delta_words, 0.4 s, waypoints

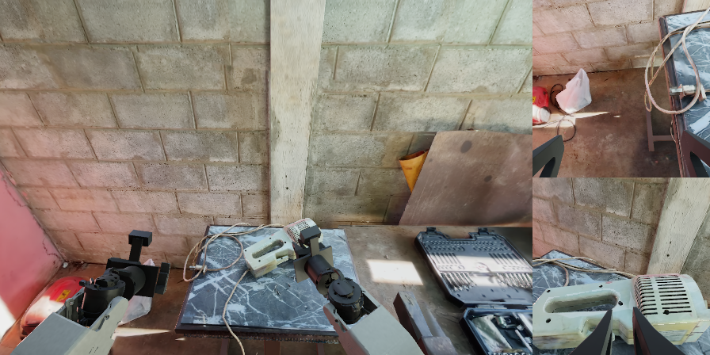R 81 560 475, -36 23 90, 92 -8 39, 16. L -303 568 407, -8 64 76, 99 17 -4, 89. Base. Camera 708, 0 58 82, 100 1 0

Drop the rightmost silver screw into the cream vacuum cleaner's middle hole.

done
